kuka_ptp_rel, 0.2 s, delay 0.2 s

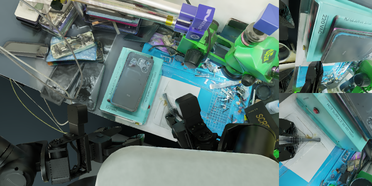R joints -12 -36 47 -131 -69 67 -45, 285 -13 19, 39 36 -85, 68 -74 0, 13. L joints 128 113 37 -138 80 -47 32, 186 84 51, 54 -54 -65, 0 -77 64, 92. Camera 151 55 838, 19 6 -98, 32 -95 0

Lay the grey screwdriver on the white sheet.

R: PTP_REL {A1 -0.09, A2 -0.07, A3 0.13, A4 -0.01, A5 -0.02, A6 -0.09, A7 0.00}
R: GRIP(0.0)
L: GRIP(88.3)
